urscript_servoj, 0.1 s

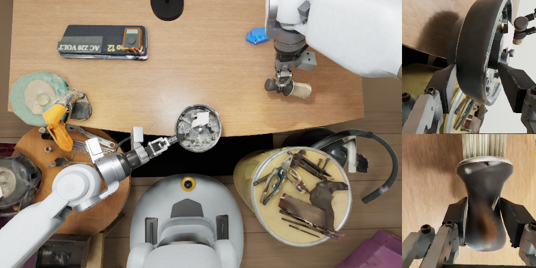R joints 36 71 -117 57 -139 24 72, 503 -311 236, -32 -25 -91, -95 10 30, 36. L joints 69 -40 4 -117 -118 18 -16, 336 16 246, 40 -79 -47, 22 -41 88, 47. Camera 306 -21 871, 7 -5 -100, -1 -100 5
servoj([0.6231, 1.2338, -2.0389, 0.9941, -2.4244, 0.4236, 1.2575]) # right
rq_move(161) # right
servoj([1.2118, -0.6918, 0.0758, -2.0444, -2.0575, 0.3226, -0.2861]) # left
rq_move(134) # left

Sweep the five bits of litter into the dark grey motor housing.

servoj([0.5533, 1.3759, -2.1337, 0.9137, -2.5250, 0.4610, 1.2891]) # right
rq_move(255) # right
servoj([1.1396, -0.7628, 0.0389, -1.9567, -2.0841, 0.3603, -0.3255]) # left
rq_move(247) # left
